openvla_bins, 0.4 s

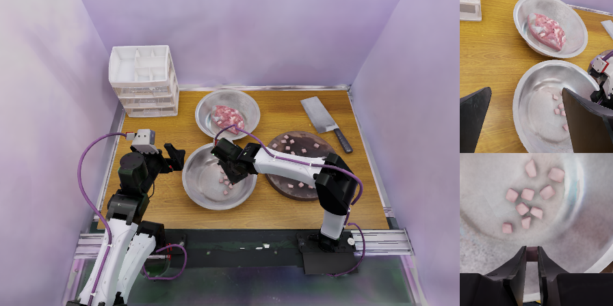R 15 96 957, -22 17 96, 83 -48 28, 12. L -196 -6 830, 24 -69 68, 94 -1 -34, 86. Camera 965, 0 -50 -87

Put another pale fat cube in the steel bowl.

112 138 138 129 128 128 0 128 128 128 128 128 128 255
